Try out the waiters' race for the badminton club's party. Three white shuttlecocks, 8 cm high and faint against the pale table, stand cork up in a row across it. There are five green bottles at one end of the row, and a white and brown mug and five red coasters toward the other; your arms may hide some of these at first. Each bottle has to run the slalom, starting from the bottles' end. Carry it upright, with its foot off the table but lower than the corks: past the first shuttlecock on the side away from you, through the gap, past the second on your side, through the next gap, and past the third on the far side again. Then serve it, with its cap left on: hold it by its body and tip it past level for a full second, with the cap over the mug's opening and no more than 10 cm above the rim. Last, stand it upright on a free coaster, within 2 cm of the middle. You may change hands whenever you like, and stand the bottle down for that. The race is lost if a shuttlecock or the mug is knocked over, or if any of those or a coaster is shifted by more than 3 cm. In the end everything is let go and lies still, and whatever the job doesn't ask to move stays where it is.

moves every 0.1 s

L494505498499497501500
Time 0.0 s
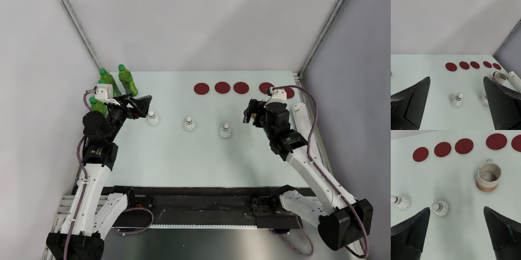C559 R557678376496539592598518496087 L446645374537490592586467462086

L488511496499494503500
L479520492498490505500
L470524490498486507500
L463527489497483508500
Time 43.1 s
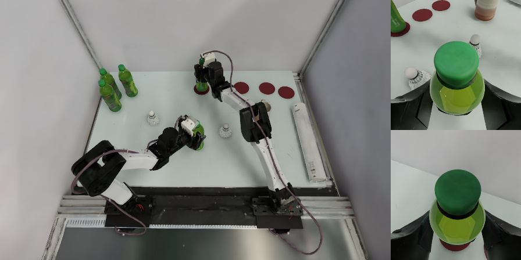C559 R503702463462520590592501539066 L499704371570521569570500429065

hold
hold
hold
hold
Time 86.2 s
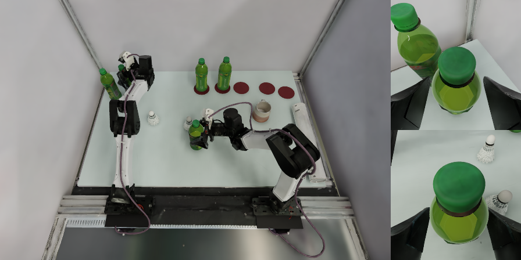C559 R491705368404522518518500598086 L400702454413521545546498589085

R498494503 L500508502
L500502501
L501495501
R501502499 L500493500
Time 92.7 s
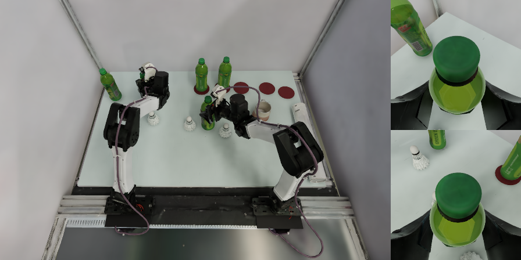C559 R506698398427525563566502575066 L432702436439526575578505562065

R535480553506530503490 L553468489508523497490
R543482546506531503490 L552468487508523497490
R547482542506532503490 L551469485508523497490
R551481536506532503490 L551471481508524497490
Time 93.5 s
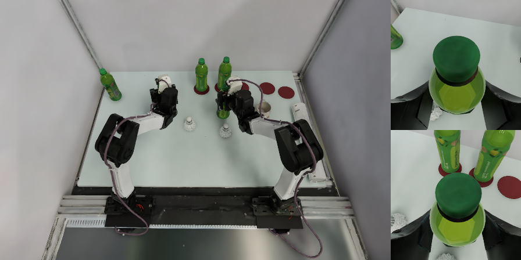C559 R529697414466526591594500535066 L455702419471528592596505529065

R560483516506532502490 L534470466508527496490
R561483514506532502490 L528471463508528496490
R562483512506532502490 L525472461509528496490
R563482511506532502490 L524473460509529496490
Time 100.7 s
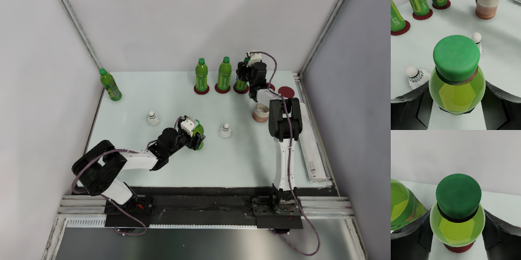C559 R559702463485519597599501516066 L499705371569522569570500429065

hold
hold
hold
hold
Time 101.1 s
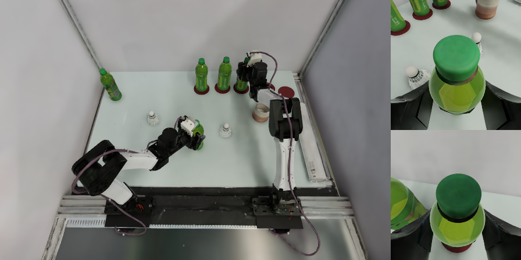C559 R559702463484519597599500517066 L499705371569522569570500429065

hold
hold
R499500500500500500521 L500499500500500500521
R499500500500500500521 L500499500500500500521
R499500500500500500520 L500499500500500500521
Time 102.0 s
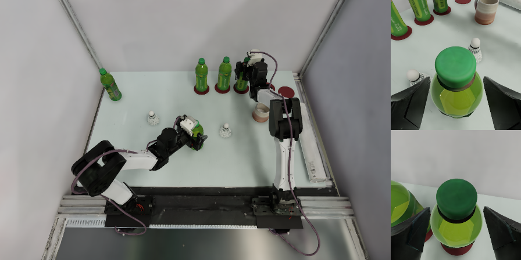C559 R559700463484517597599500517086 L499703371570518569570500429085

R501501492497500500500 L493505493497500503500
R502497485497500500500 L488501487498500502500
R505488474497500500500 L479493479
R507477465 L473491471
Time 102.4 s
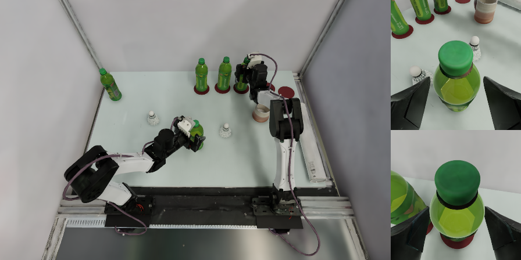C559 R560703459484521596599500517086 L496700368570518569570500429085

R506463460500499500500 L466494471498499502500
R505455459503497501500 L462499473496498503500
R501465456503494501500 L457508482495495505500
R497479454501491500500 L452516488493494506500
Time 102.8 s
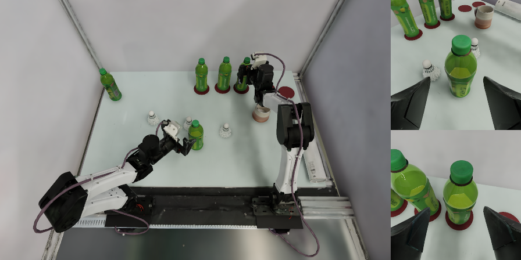C559 R560693447481520596598501519086 L485692361568513572573500431085

R491491454500487499500 L451522498492492506500
R485494455501485499500 L452525503492492506500
R482493455502483499500 L456525508492492506500
R480491455503482500500 L459524511493493506500
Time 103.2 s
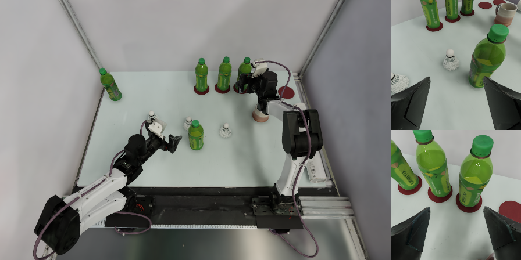C559 R556694434469523592595502532086 L469692365558515580581499442085

R478489455504480500500 L462520514494493505500
R477490455504480500500 L463517516495493504500
R476493455504479500500 L465515518495493503500
R476495454504479499500 L466513521495492502500
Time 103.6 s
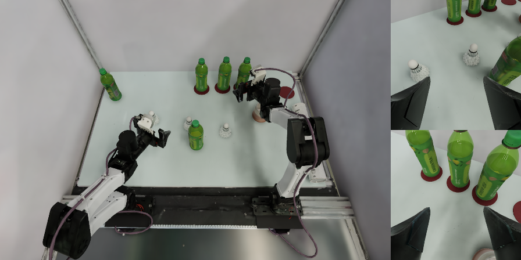C559 R549693422453522585588502548086 L456695371547519586588499453085

R475497454504479499500 L467510523496492502500
R475497453503479499500 L467502526499492501500
R473497452503479500500 L467493529502492500500
R473499451503478500500 L467489532504491500500
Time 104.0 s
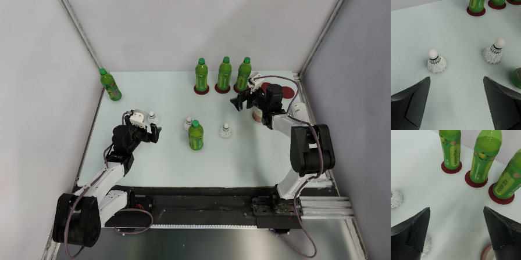C559 R544693410439521576578501562086 L444699378535524590593498464085

R473501450502478500500 L467488532504491500500
R471503450502477499500 L467488533504491501500
R471503449501477499500 L465488533504491501500
R471504448501478499500 L464489533504490501500
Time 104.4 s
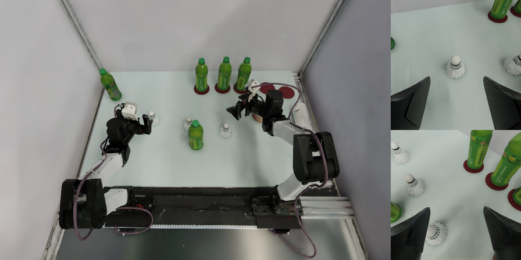C559 R538692400427520566567499574086 L435698386525524594597498474085

R472508446499478499500 L463491533504490501500
R473511445498478499500 L463491532504489501500
R473513445497478499500 L461491533504489501500
R474514446496478499500 L460491533504488501500
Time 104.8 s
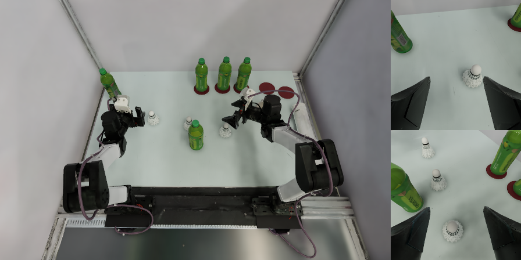C559 R530691387416518552552497585086 L425697395515524596599498485085

R473515446496478498500 L458491534504487501500
R473515446496479498500 L458493533503486501500
R472517447495480498500 L457493533503486501500
R471518449495480498500 L457493532502486500500
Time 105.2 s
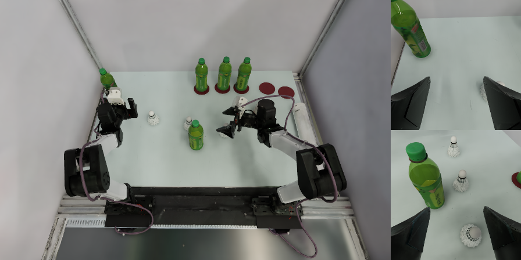C559 R520692374407519533533496594086 L412696405502523597600500498085

R473518458495484498500 L456494532502486500500
R477518465495487498500 L456496532502486499500
R486517475495492499500 L457499532501486499500
R494515483495495499500 L459501530501487499500
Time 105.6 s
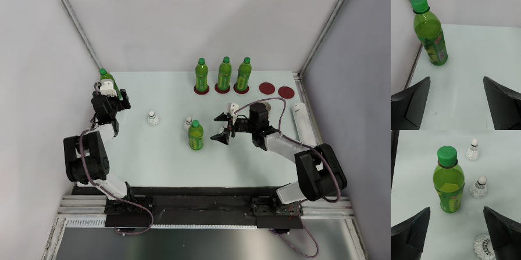C559 R512694367404519522522496598086 L401695415490521597599500511085

R499514488495497499500 L469501523501490499500
R500512490496497499500 L474502519501491499500
R500512490496498499500 L477503517501492499500
R500512490496498499500 L478503518501493499500
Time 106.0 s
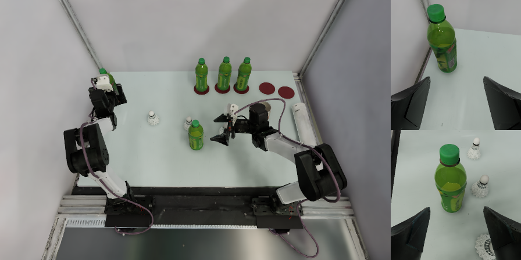C559 R512695366404520521521497598086 L395694421483521596598501518085

R500511492496498499500 L479505517500494498500
R499507494497498499500 L482505513500495498500
R499503497 L485505511500495498500
R499503498 L487506509500496498500
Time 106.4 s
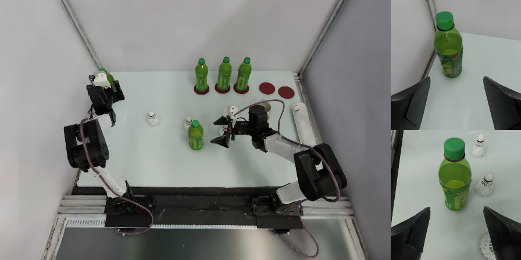C559 R512696364404520519519499598086 L391694425479520596598500521085

R500502499 L487508509499496498500
R500502500 L487508510499496498500
L487508510499496499500
L488508508499497499500
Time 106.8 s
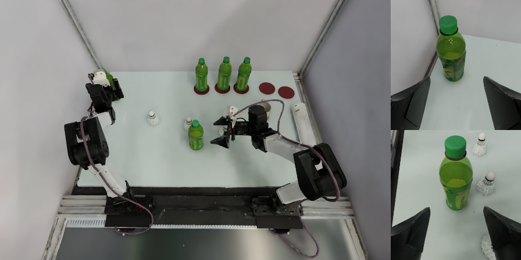C559 R512697364404521519519500598086 L390694427477519596597500523085

L490509505499497498500
L492508503499498498500
R500498501 L493507503
R500497502 L493507503
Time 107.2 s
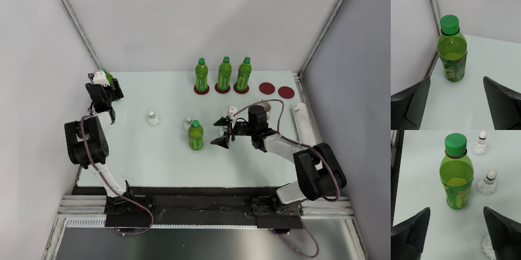C559 R512697363404522518519501598086 L389694428477519595597500524085

R500497501 L493507503
R500497501 L494506502
R500497502 L497504501
R499497501
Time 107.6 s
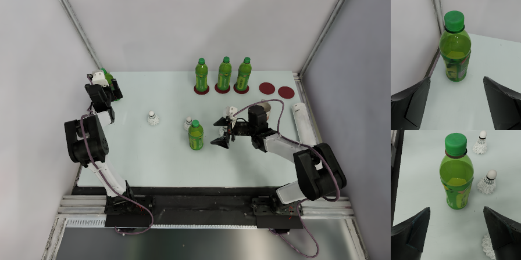C559 R512697363404522518519501598086 L387696428476521595597499525085

R499497502
R499497502
R500497502
R500498501
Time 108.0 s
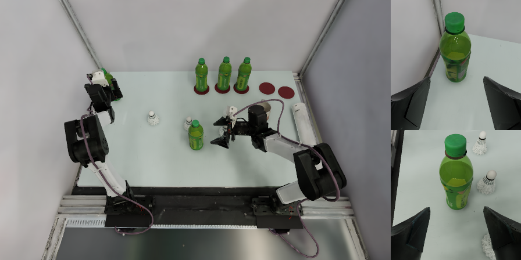C559 R512697364404522518519501598086 L387696428475520595597499525085

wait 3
R494502506501503500500 L498503507
R488505511502505499500 L496505514
R477509513502505499500 L493509525
R469511515501505500500 L491514531
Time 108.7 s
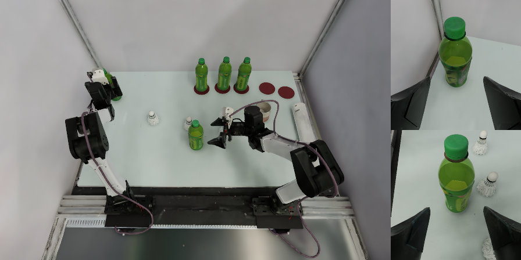C559 R508699364404523519519500598086 L386697434475520595597499525085

R466509515501505501500 L490514533
R468505515502505502500 L491513530
R473501514503505503500 L493510524
R478498513503504503500 L495508519
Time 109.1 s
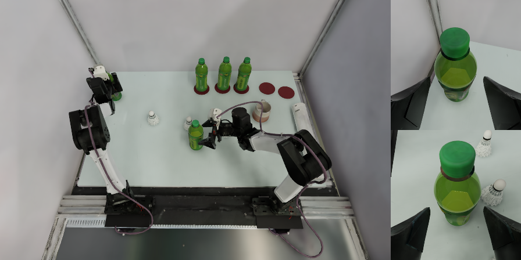C559 R498703366405524519519500598086 L383701443475520595597499525085

R482498511502503503500 L496507515
R485498510502503503500 L496507512
R487498508501503502500 L497507510
R489498506501502502500 L498506508
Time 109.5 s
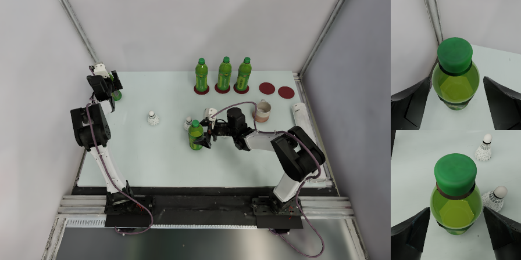C559 R494704367405523519519500598086 L382702448475519595597499525085

R489498505501501502500 L498506508
R490498504 L498506507
R490500503501500502500 L498507507
R492499503 L499506505
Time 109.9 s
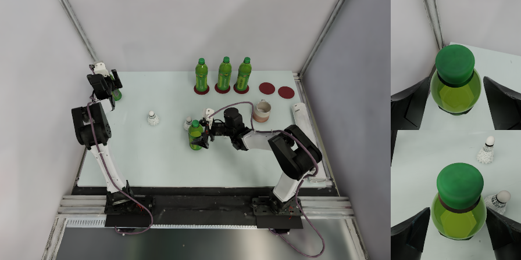C559 R491705367404523517518500598086 L381703450475519595597499525085

R495498504 L500505502
R497497505 L500504501
R498497504 L500503500
R498497504 L500503500
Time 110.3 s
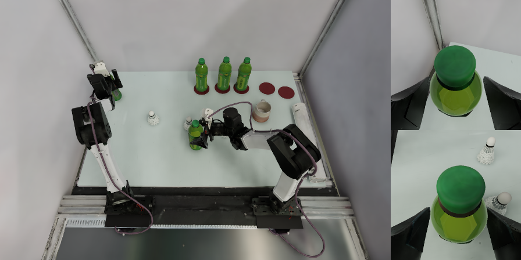C559 R491704367404522517517499598086 L381703451475520595597499525085

R498497504 L501503500
R498498504 L501503500
R499499503 L500502500
R499499502
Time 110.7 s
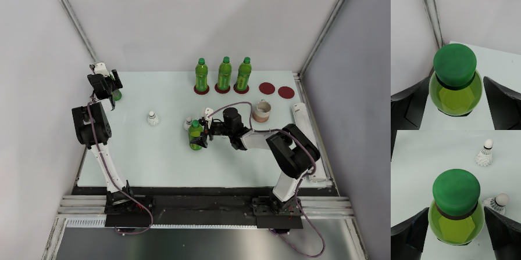C559 R490704368404521518519499598086 L381704451475521595597499525085

hold
hold
hold
hold
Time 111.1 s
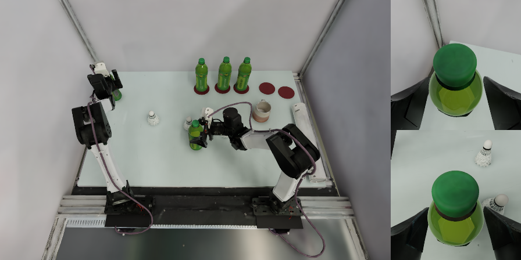C559 R490704368404521519519499598086 L381704451475521595597499525085

R500500500499500500460 L500500500500500501460
R500500500499500500460 L500500500500500501460
R501500500499500500460 L501500500500500501460
R501501500500500500460 L501500500500500500460
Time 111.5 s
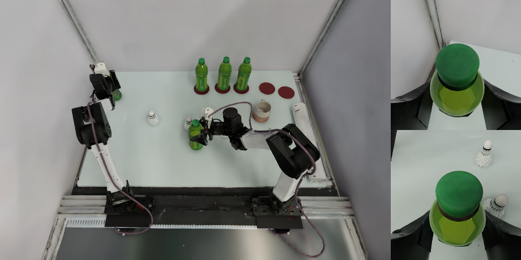C559 R490704368404521519519499598066 L381704451475521595597499526065

R501500500500500500460 L501500500500500500460
R501501500500500500460 L501500500500500500460
R501495500 L501494500
R501489499 L500488500
R501479499 L500478499
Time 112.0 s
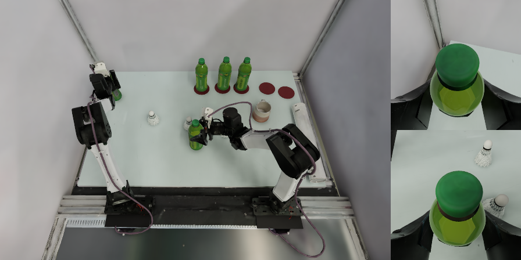C559 R490704368404521519519500598066 L381704451475521594597499526065

R501469499 L500469499
R501465498 L500464499
R501460499502500502490 L500459498
R500464500504500503490 L500459497503500501490
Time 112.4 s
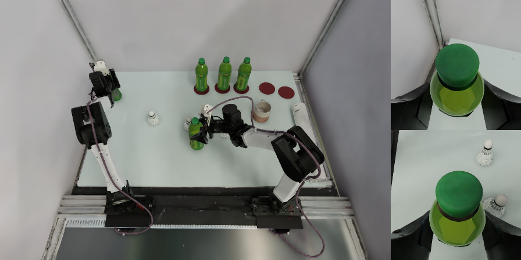C559 R490700368405524518519503598066 L381704451475526593597499526065

R500471500504500503490 L501459497505500502490
R500478500504499503490 L500459498506500502490
R500479500504499503490 L500459499507500502490
R499477501505499504490 L500459499507500502490
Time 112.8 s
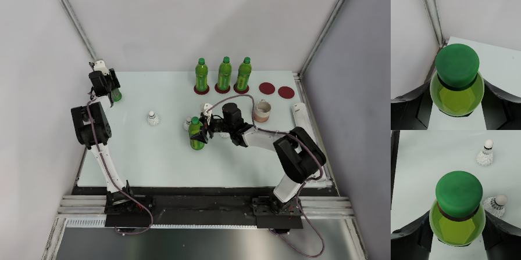C559 R491699368405525518519504598066 L381704450476527593597499526065

R498476500506499504490 L500459499507500502490
R498476501506499505490 L500460500507500502490
R498480501505499504490 L499461501508500503490
R499488501503499503490 L499465503508500503490
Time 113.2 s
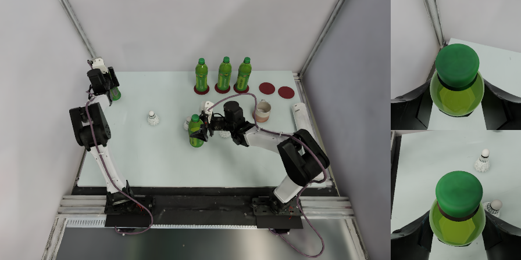C559 R490694368404522519519500598066 L381698449476527593597499526065

R498497500 L499475504507500502490
R499501499 L499487504505500502490
R499502499 L499498503503500501490
R499502500 L500503502
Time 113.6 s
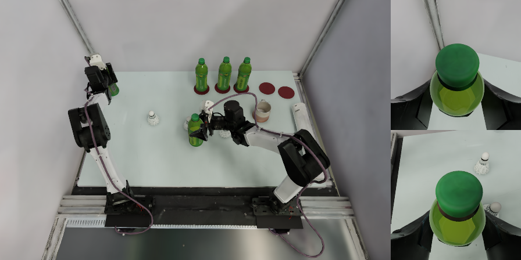C559 R490693368404521518518500598066 L381692450475521594597499526065

R500503500 L499505501
R500504500 L500507501
R500505500 L500508500
R500506499 L500509500
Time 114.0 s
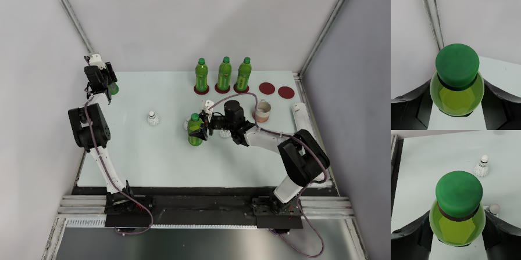C559 R490692368404519518518499598066 L381691450475519595597499526065

R501506499 L500510500
R501506500 L500510500
R501506500 L501510500
R501506499 L500510500
R506506506499505499490 L508509498498501500490
R512505513499509499490 L517509496498503500490
R520505525499515499490 L530509493498505500490
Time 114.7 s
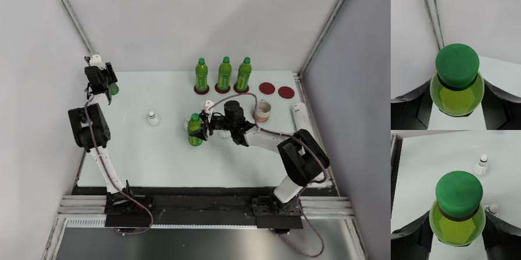C559 R490693369404520520520500598066 L382693450475520595597499525065

R527503535499521499490 L542507491498507500490
R531501544500525500490 L552498490500509500490
R531498547501526500490 L555483490503509501490
R527497549501526501490 L552471490506509502490
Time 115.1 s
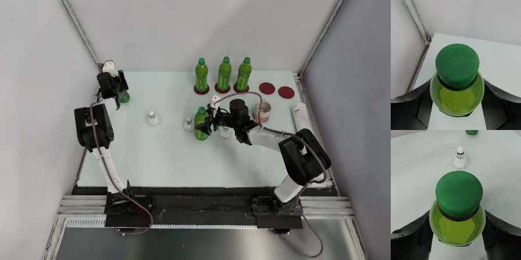C559 R498694379410521538539501592066 L396702447484527595598499517066

R524496551501526501490 L548465491507508502490
R521496554501526501490 L546467490507508501490
R519494557502526501490 L546475489505508501490
R520486559504527501490 L548482487504508501490
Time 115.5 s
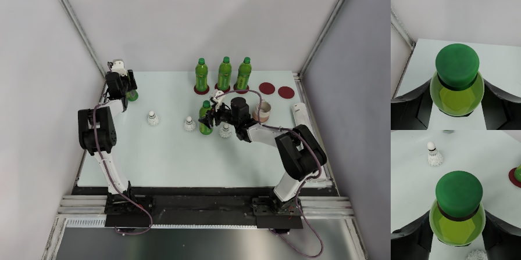C559 R503698391420525555557503582066 L410697444492524597600499509066

R523481559505528502490 L548485487503508500490
R530480556505529502490 L548485487503508500490
R536482553505530502490 L547483487503507500490
R543484547505531502490 L546481486504507500490
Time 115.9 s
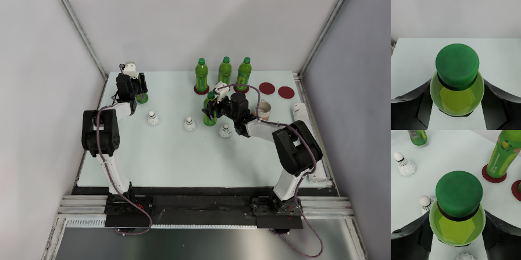C559 R510697403435525572574502567066 L424698441501525597600499499066

R548484542505532502490 L546481486504507500490
R551482536505532502490 L546482485504507500490
R553482532505532502490 L545483485504507500490
R556482528505531502490 L544484483503507500490
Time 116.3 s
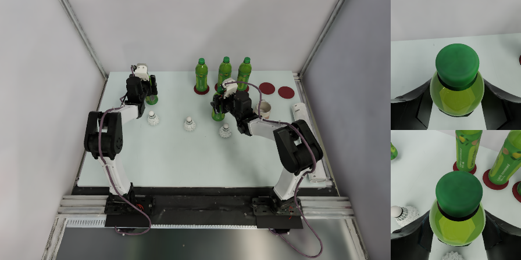C559 R523698411455526586589501546066 L439697437510524597600500490066

R558482524505531502490 L543485482503507499490
R560482520506531502490 L542485479503507499490
R561482517506532502490 L541485477503507499490
R561482514505532501490 L539486472503508499490
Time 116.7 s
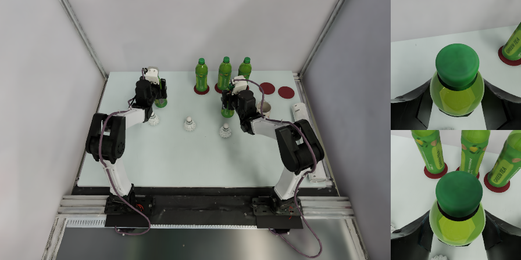C559 R536698416478525594597500523066 L452697432518524595598500481066

R562481513505532501490 L537486469503508499490
R563480512505532502490 L532486463503508499490
R563480512505532502490 L528486461503509499490
R556480510505530509490 L522486457503509499490
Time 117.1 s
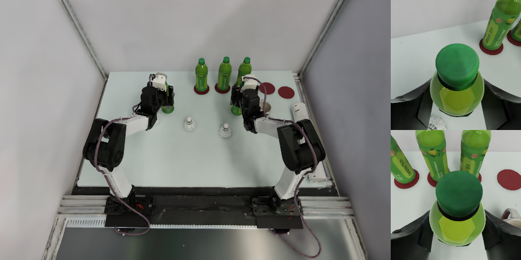C559 R551698418502524597600501498066 L461697421526524594596500473066

R548479508505528514490 L517487455503510498490
R538479507506525520490 L513489453503511498490
R533479507507523523490 L511491451503512499490
R529478507508521524490 L511492451502513499490
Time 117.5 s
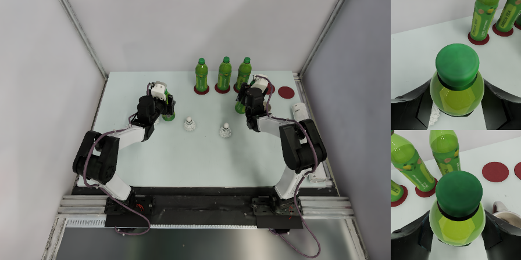C559 R560697419517524596596517479066 L463695408534522591594499466066

R529478507509520524490 L512494450502514500490
R523479506511520536490 L516495451502514500490
R518480504514520548490 L519498450501515500490
R513481503518520562490 L525502452499515501490
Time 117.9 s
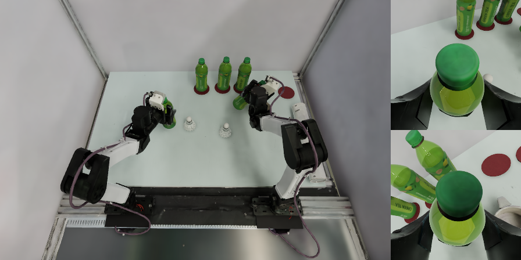C559 R564696421523524594585542469066 L464692396542519589590499457066

R510483502521521572490 L528504454498514501490
R509485500523521578490 L533507458497513502490
R507484500524521581490 L536512460496513502490
R506481501524519574490 L539515466495512502490
